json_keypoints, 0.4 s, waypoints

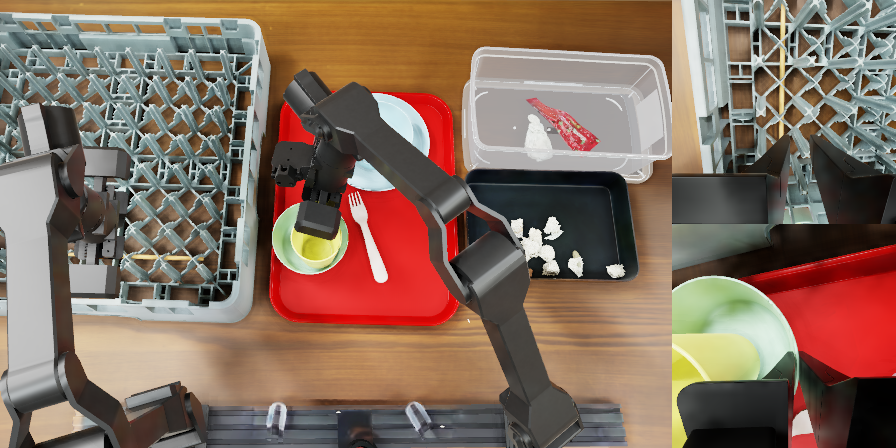R 339 60 51, -18 24 -96, 96 -16 -22, 1. L 254 328 169, 13 8 -99, 99 -2 13, 14. Camera 26 32 900, 31 0 -95, 0 -100 0
{"right": {"points": [359.6, 31.5, 166.1, 328.3, 61.5, 53.7, 348.9, 58.2, 49.1]}, "left": {"points": [238.0, 318.4, 287.9, 270.5, 327.5, 171.5, 236.9, 328.0, 167.1]}}

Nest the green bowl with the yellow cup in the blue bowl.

{"right": {"points": [359.7, 31.0, 233.0, 329.5, 61.2, 120.4, 348.8, 58.1, 116.2]}, "left": {"points": [238.2, 318.5, 287.9, 271.3, 327.6, 171.6, 236.4, 328.1, 167.0]}}
